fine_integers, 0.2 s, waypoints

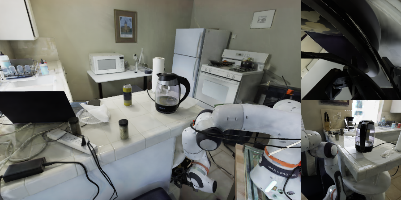R 476 -98 41, 82 -23 -52, -15 80 -58, 44. Camera 263 686 1044, 44 -80 -42, -87 -50 3
47608,-9797,4119,-5210,21216,-6016,4441

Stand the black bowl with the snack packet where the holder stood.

47615,-9884,4308,-5134,21241,-6060,2415
